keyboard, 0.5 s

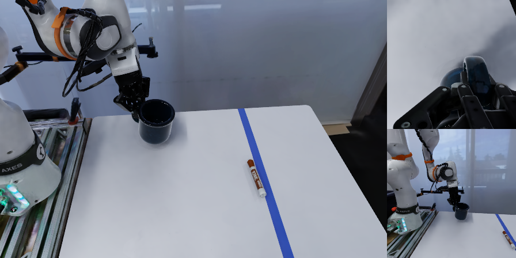R -161 557 671, 12 99 -5, 50 -2 87, 25. Camera 650, 0 68 73, 100 0 0

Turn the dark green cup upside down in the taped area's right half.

> d71 r26 s5 i11 e15 j14 x24
